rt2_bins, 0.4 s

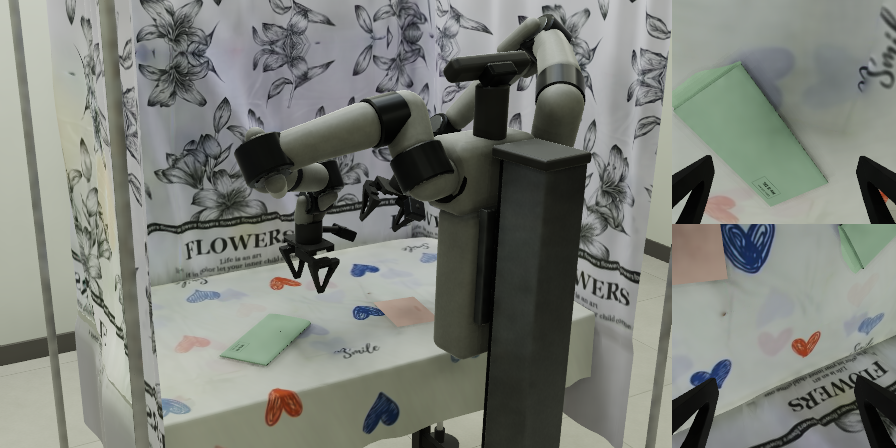R 360 -39 208, 34 34 -88, 13 91 40, 89. L 309 182 132, 1 0 -100, -100 -1 -1, 89. Camera -1131 1080 824, 79 -53 -32, -56 -83 0

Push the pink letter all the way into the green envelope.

0 91 126 63 81 162 214 2 128 128 128 128 128 128 2
